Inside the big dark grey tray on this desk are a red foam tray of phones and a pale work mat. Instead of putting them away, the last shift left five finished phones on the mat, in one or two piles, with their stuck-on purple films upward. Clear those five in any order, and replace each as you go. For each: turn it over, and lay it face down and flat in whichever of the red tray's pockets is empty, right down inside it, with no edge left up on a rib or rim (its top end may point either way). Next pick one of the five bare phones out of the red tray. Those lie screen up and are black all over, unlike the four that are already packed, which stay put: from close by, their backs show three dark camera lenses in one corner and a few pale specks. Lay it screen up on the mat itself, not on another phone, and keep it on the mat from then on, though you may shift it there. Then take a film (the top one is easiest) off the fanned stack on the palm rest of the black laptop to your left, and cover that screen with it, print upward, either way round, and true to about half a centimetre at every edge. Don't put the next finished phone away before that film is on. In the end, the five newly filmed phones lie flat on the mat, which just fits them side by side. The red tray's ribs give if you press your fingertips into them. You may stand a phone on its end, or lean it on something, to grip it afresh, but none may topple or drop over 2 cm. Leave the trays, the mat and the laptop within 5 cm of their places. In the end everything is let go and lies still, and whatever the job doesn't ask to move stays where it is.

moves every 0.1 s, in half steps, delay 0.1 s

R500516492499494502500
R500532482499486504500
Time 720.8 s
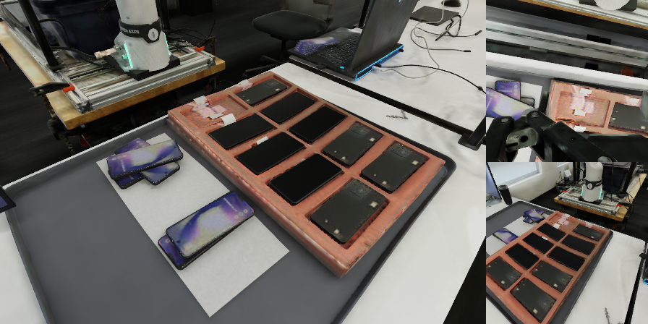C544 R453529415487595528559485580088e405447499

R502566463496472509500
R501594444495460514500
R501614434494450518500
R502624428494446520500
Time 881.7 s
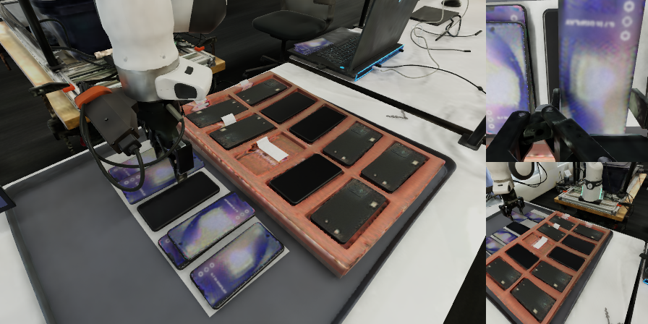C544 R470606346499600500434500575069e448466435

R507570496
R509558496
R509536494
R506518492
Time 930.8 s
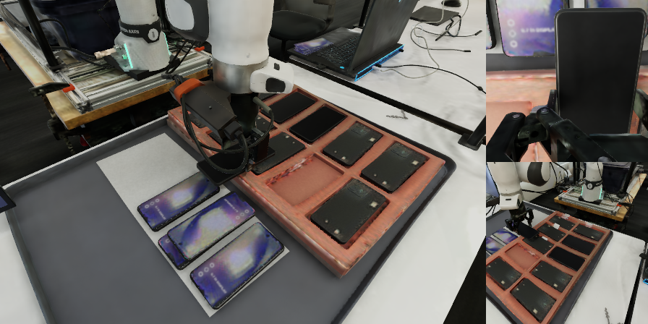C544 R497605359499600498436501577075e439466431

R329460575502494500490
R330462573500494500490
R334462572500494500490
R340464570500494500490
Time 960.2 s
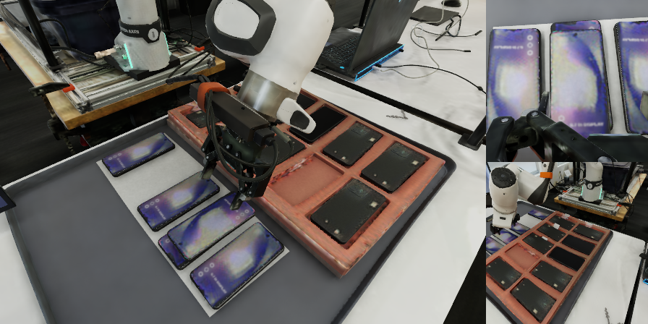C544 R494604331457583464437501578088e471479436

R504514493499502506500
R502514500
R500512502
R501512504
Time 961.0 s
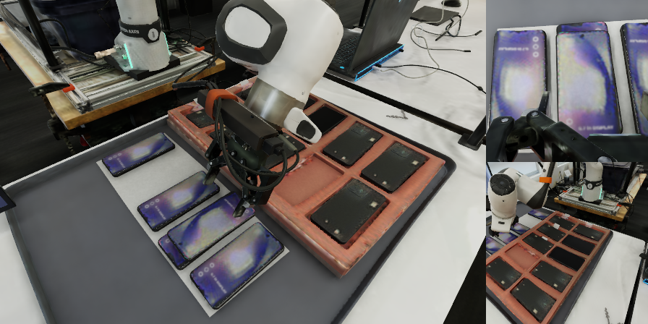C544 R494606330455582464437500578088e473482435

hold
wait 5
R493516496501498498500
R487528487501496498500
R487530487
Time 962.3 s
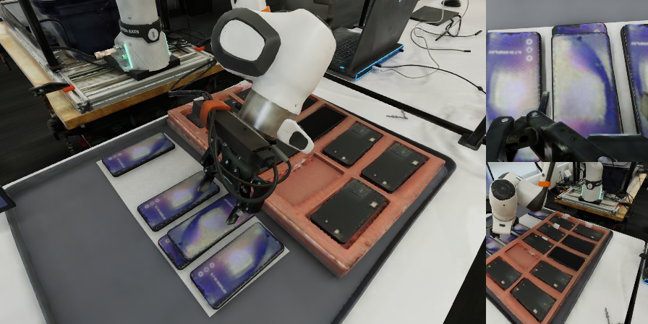C544 R490611329454581464438499578088e474485433

R496526476500492498500
R499522478500492498500
R499520480499492496500
R499520478499492496500
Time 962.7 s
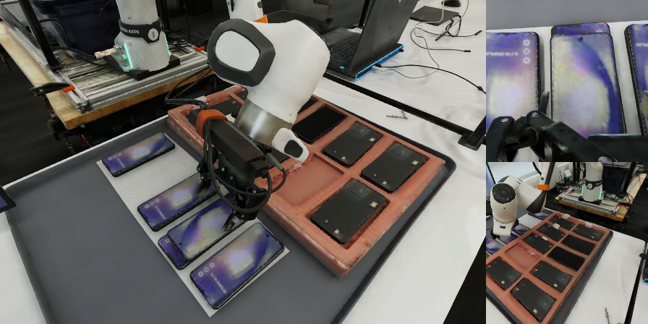C544 R489614327454581464437499578088e474487432

R497522478499494496500
R497520480500494498500
R500516482500494498500
R504512483499492496500
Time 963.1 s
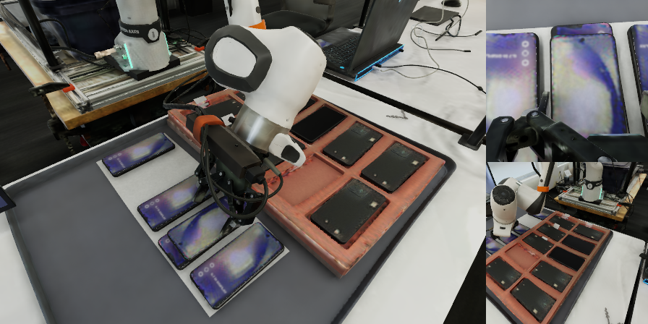C544 R488615327454581464438499578088e474488431

R505510485499492496500
R505508486499492496500
R501506487501494498500
R500504492
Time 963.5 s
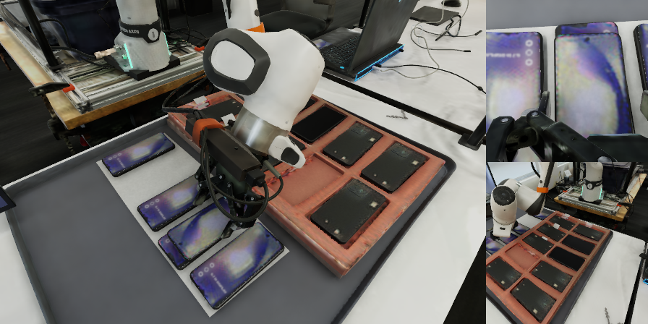C544 R488616325455582463436500577088e474489430

R503502495
R504502501
R505502503
R503500503
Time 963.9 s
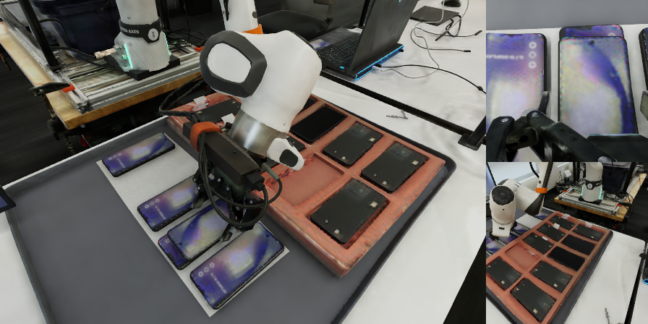C544 R489617324456582463435500576088e473489430

hold
hold
hold
R498498500500500500460
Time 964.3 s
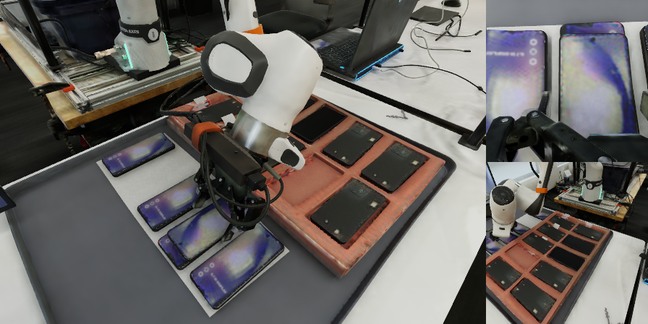C544 R489617324457582463435500576088e473489430

R499500502500500500460
R500500502500500500460
R500500502500500500469
R500500502500500500469
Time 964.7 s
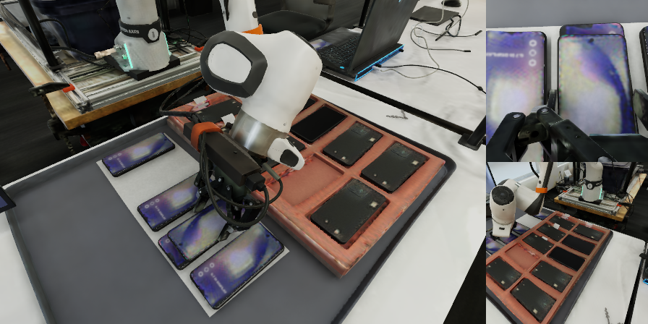C544 R489617324456582463435500576075e473488430

R500500502500500500469
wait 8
R500486502
R500474502
R499442504501502498490
R496412509501502496490
R486400526508508482490
R472402548515514468490
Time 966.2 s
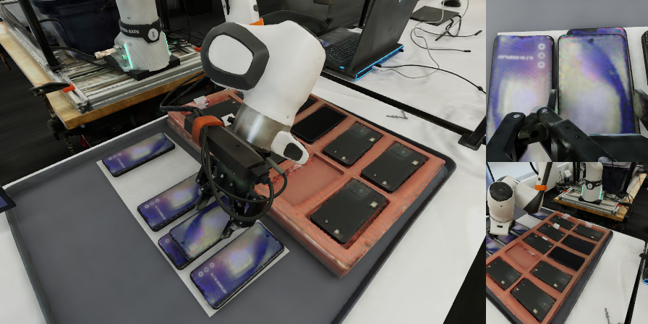C544 R491610323459583462435503576075e470484431

R460424567523518458490
R458444576525518451490
R461462579525516447490
R465470580525516447490
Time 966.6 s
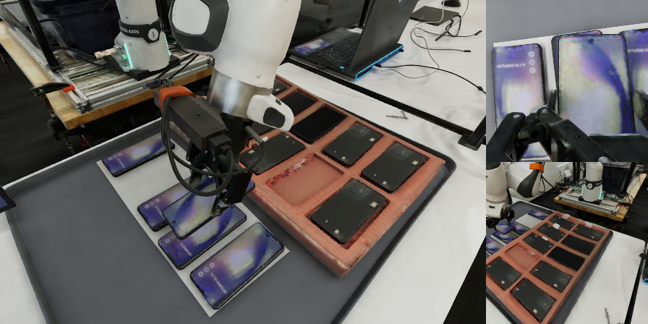C544 R486602329475593474443508582075e459473432

R469472579523516447490
R471470579523516447490
R471468577520518446490
R470468575521518448490
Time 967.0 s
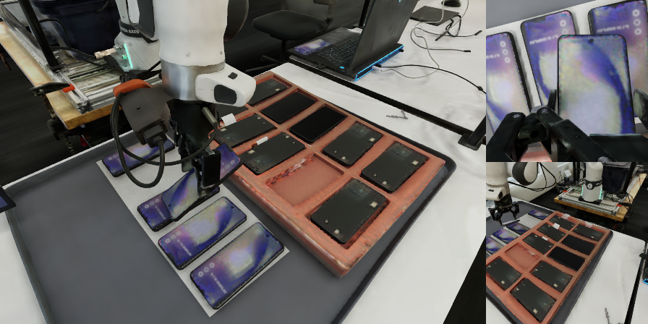C544 R483600338500599487452511587075e446466434

R467468571519518448490
R469468571519518448490
R469468569519518448490
R469470569519516450490
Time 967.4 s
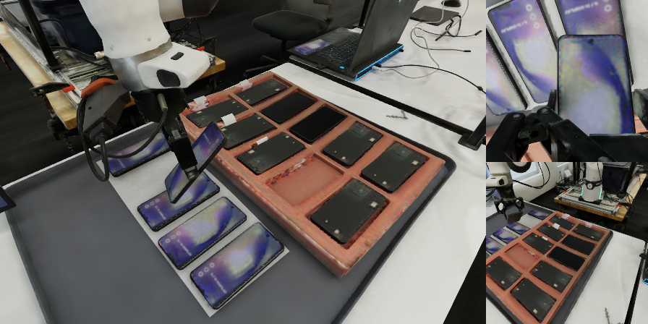C544 R478596347529596497466514593075e434461436

R469470571521516450490
R474468572521516450490
R478464571521516450490
R479464569521516448490
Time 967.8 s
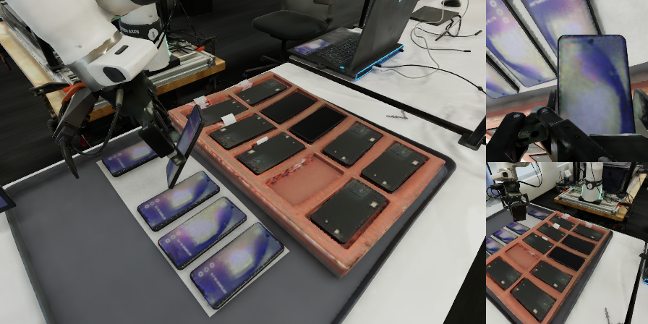C544 R474594356551586503477511597075e425458438

R481462568521516448490
R481462566520518446490
R482470562521518448490
R483480557521518448490
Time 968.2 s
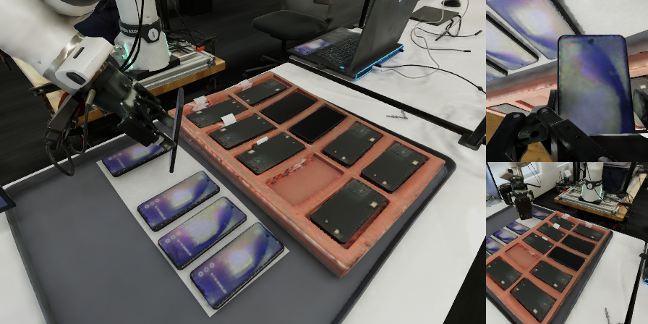C544 R470592363569572506485505599075e419458439

R489500542513514460490
R498516525508510471490
R505524513506506480490
R510522508505504485490
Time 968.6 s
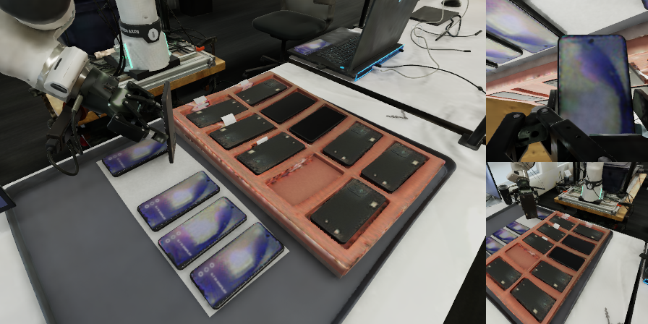C544 R468595370579561507490501600075e414460437

R509516502503504487490
R505508495501506487490
R504506489500506490490
R501506485500506490490
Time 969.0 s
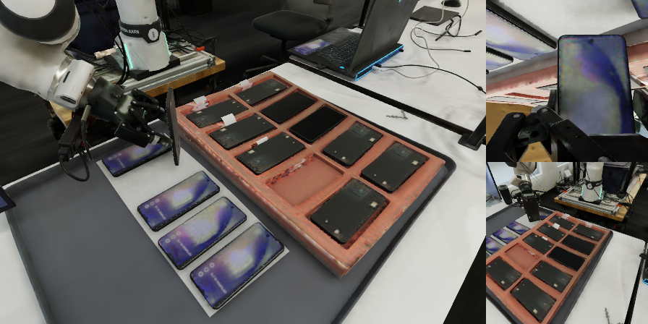C544 R469598371580560508490500599075e413462435

R501508485498506492490
R500510484498506492490
R501506485499506494490
R498502484499506494490
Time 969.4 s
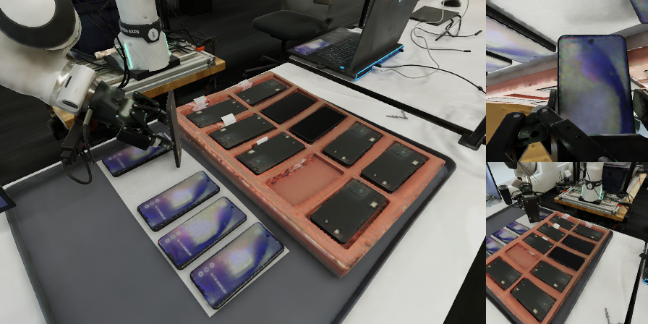C544 R469600371581559508490500599075e412463434

R498500484499506494490
R498498484499506494490
R498496484499506496490
R498496484499506496490
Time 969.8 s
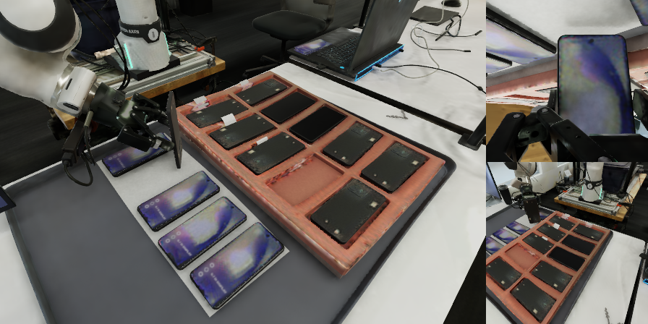C544 R469600371581558508490500600075e412464433

R499496488499504496490
R501498494
hold
R505498503
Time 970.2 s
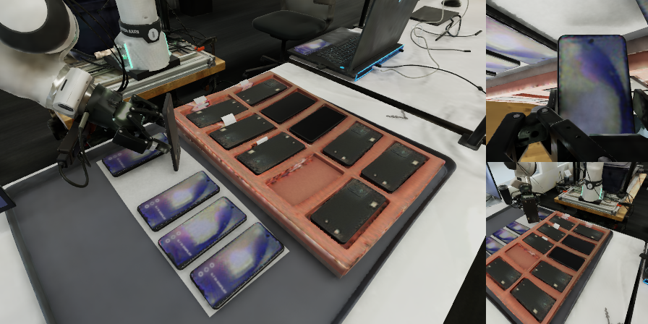C544 R468600369582558505493501600075e411464433

R505496503
R505496503
R502498501
hold
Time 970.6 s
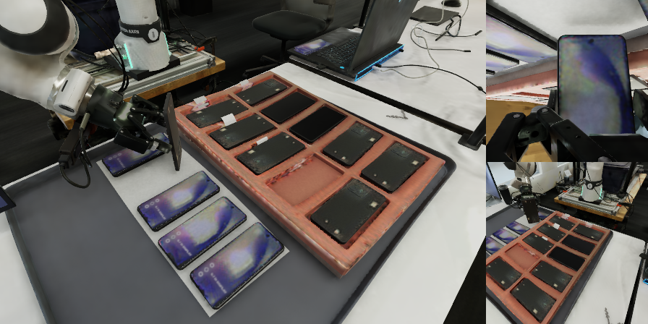C544 R469600369582557506492501600075e411464432

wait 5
R500502500
R500508500
R500512500
R500516500
R500520500
R500522498
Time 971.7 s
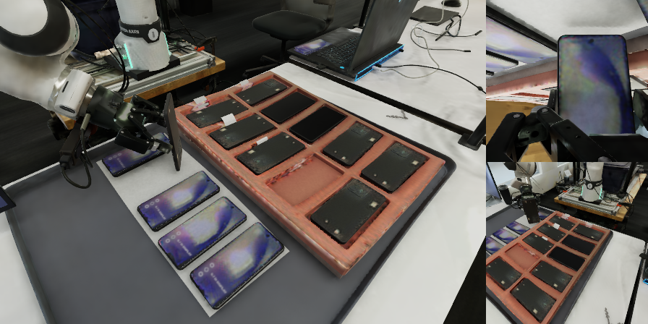C544 R469601370582557506492500600075e411465432

R500518498
R501516496
R501512496
R501510496
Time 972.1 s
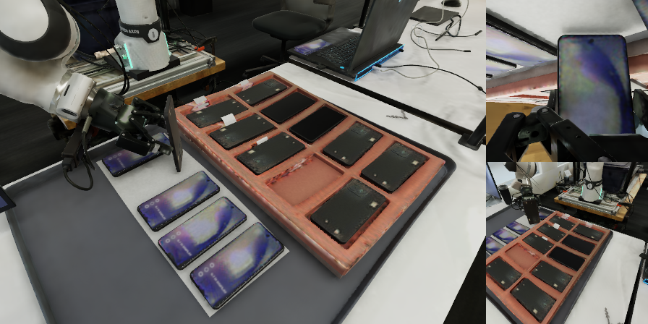C544 R469602370583556507492500600075e411466431

R499510496
R499510496
R499510496
R499508496
R499506496
R500504498
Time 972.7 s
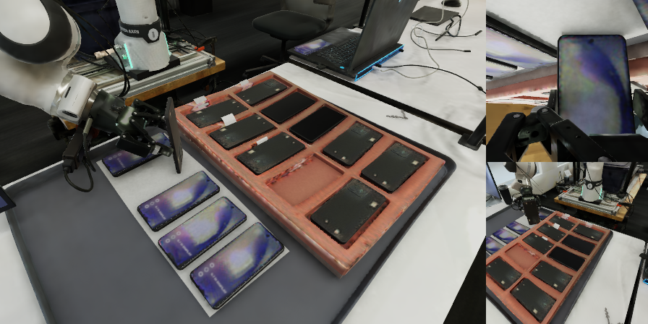C544 R469603370582556507492500600075e411466431

hold
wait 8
R500502498500502502514
R500502498500502502513
R500502498500502502513
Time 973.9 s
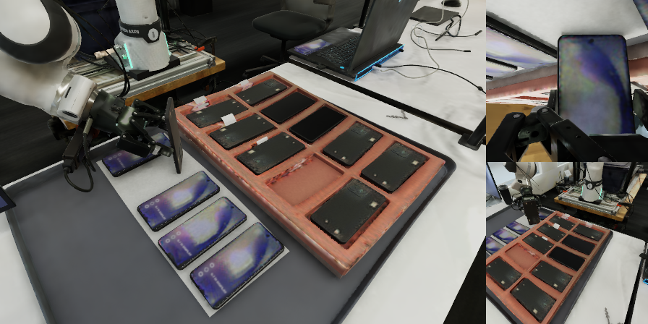C544 R469603369582557506493501600081e411466431

R502500501500500500507
R503496505
R501494506
R501494506
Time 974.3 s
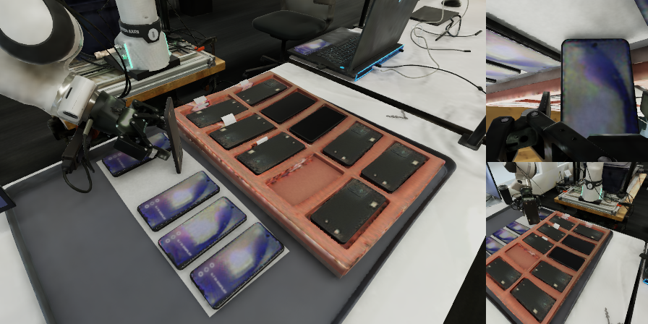C544 R469603369581558505493501600088e412465431

R499494506
R499494506
R499496506
R499496506
R487482505501498506500
R472470504501498512500
R460450503499498529500
R452432507500498543500
R460424512499500556500
R473422515499500564500
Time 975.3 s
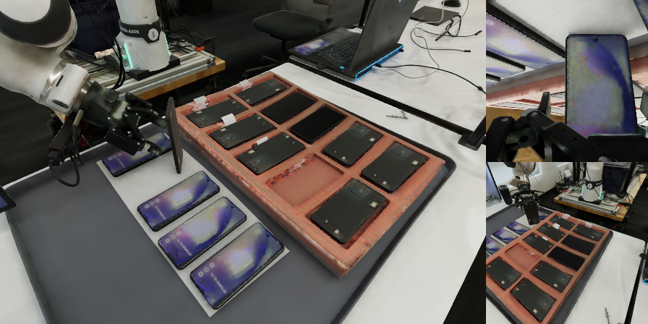C544 R464596367572569506491501600088e417459439

R484424518497500566500
R488426517495502567500
R485428516493504567500
R480430513493504565500
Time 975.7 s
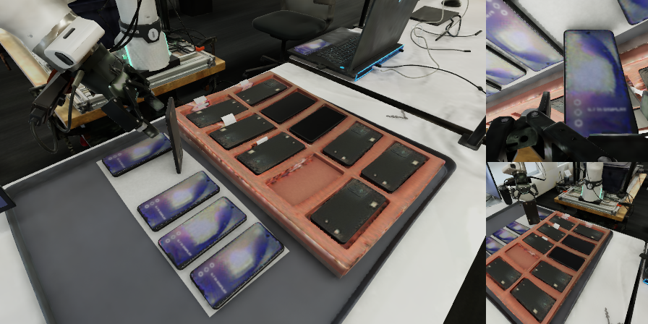C544 R464587368551586506489499599088e425451451

R482432510492506563500
R483434506490506562500
R499450504487506560500
R513464503487506560500
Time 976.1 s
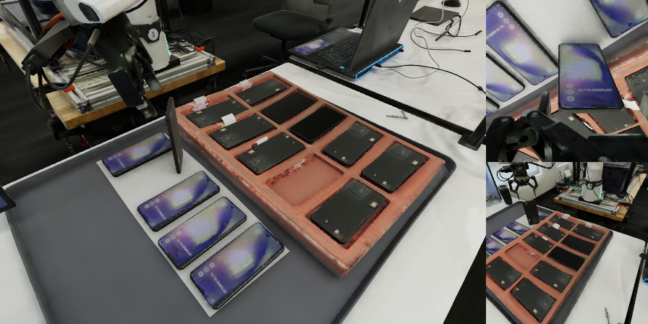C544 R463578369522597505489497599088e430447461

R530478503487506559500
R541486501489506558500
R546486495489504556500
R551486488490504556500
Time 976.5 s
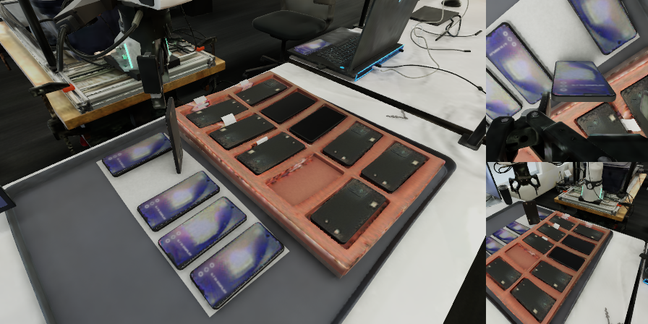C544 R467576372492600501489498599088e434447463

R549492482490504554500
R550500478490506554500
R540516476490506554500
R531532474490506554500
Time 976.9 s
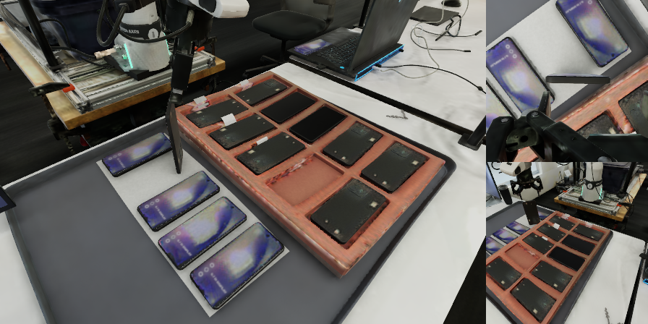C544 R473576374464593498489498599088e438450457

R522546472490504554500
R518554471490504554500
R517556469490504554500
R517558469488504554500
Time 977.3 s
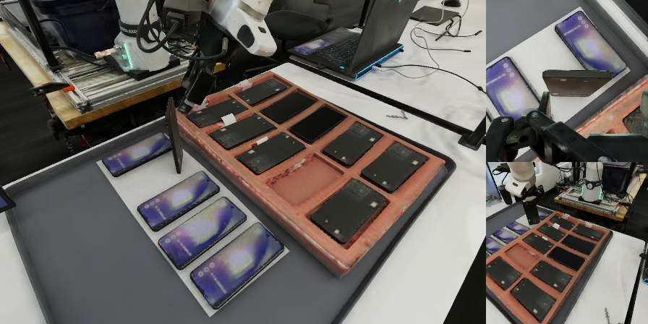C544 R473582374439579497490497599088e444458444

R519558469487502557500
R519556469486502555500
R522542470487502540500
R522538470487502534500
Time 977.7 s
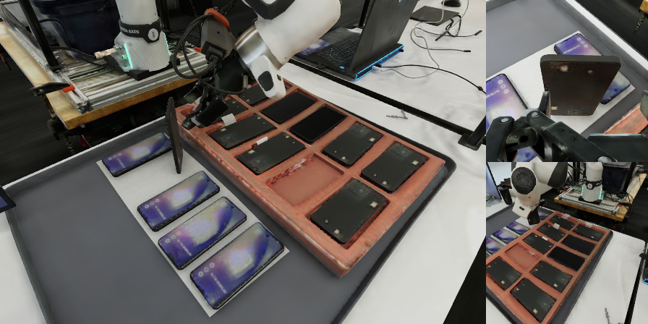C544 R473590374420560495491495599088e454470433

R517528469487500532500
R515522470486500530500
R518520473487500524500
R519518477489500521500
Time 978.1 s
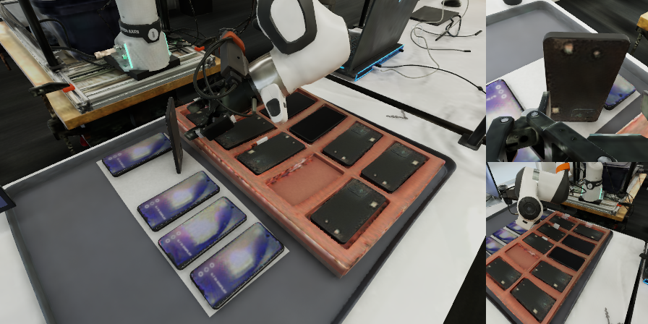C544 R473594373413548495492495600088e462480428

R517516477488498519500
R517516477487498522500
R517514477488498517500
R518514479487498515500
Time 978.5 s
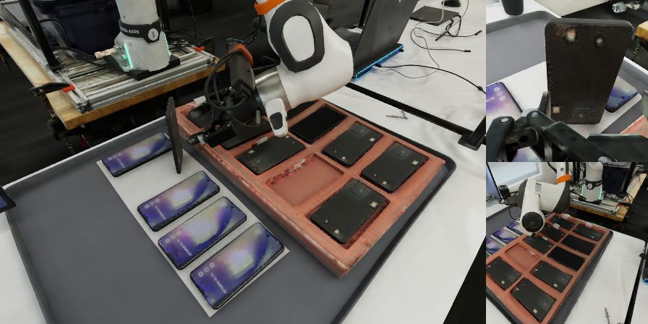C544 R473597373409540495492495600088e466486426

R518512479487498513500
R516508480488498511500
R516504480487498507500
R516500480489498505500
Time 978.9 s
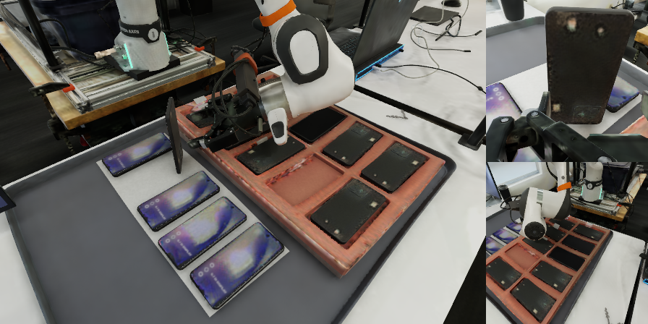C544 R474598373407536495493495600088e469490425

R514498480488498503500
R514498480488496503500
R512498483488496503500
R511500487490498502500
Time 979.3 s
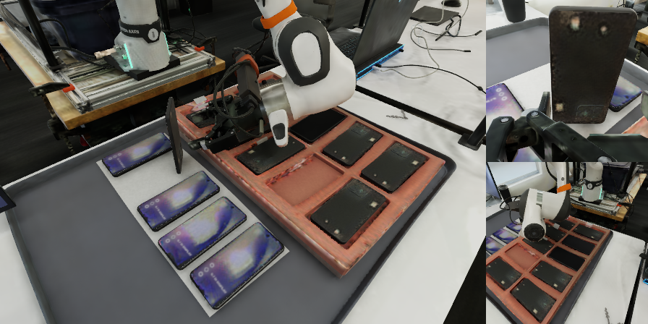C544 R475598371407535493492498600088e470491426

R508500492494498501500
R505502495
hold
hold
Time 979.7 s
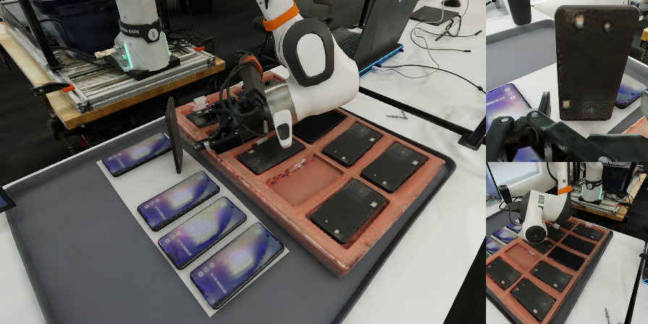C544 R476598370406534492491500600088e471492426

hold
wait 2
R485502499
R475506500
R473506500
